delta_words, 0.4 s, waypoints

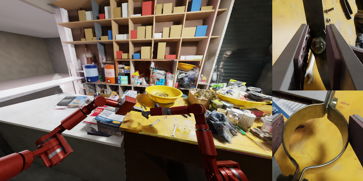R 71 364 515, -70 46 54, 71 41 58, 50. L 37 364 553, 84 44 32, 53 -80 -30, 13. Base. Camera 458, 0 35 94, 100 0 0

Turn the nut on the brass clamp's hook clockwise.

R down 1 tipaway 0 close 41 L open 15
